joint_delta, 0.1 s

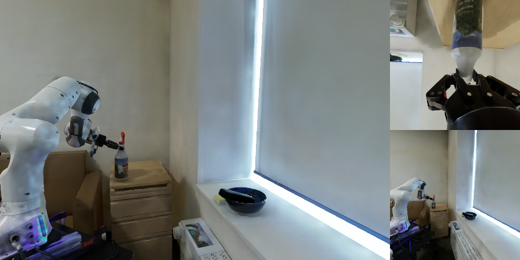R joints 13 54 33 -82 -100 100 125, 727 287 215, 69 -59 -42, 65 76 2, 43. Camera -391 -813 538, 89 45 -13, 45 -89 1

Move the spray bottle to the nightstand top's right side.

R501479502487517481487460
